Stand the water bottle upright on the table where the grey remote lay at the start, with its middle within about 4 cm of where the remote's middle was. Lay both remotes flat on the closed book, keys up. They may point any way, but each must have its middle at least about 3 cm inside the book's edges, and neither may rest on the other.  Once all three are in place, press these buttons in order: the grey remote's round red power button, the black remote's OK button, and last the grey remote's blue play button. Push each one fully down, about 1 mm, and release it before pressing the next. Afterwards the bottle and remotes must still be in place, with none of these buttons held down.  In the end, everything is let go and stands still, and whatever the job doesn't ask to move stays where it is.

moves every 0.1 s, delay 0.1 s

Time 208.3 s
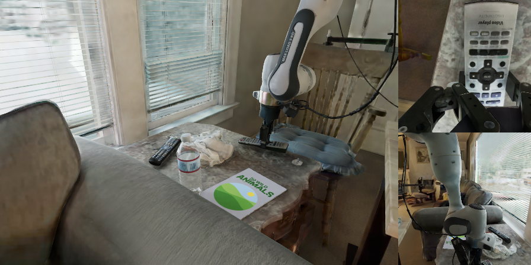C524 R565614473499600499454499411052e604452434

R484472413500518498490
R483481409500519498490
R483485413502519499490
R484487419503520500490
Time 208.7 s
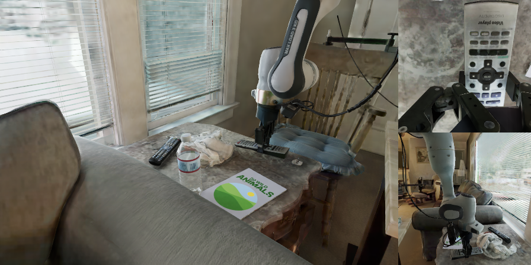C524 R558611449501600497442498418052e599447423

R486487426503520500490
R487486431503519500490
R489491442504518501490
R490496451504517501490
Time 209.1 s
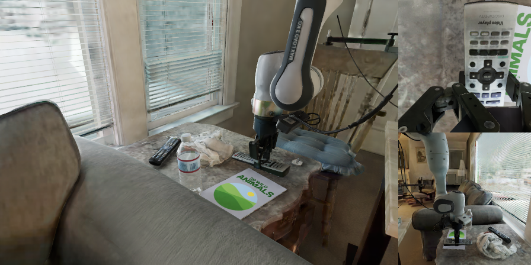C524 R552612425501600497430498428052e592446409

R496505469504513501490
R499513484503509501490
R503516498503506501490
R503516505503505501490
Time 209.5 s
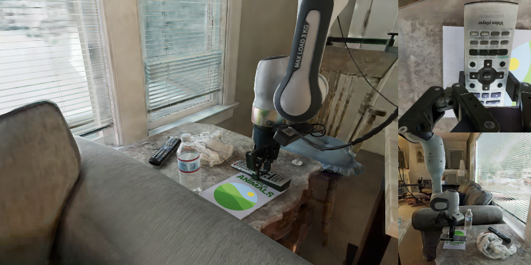C524 R550614415501600497425499434052e589447402

R500510507503505501490
R498504506502505502490
R497500506502504502490
R498497505502504502490
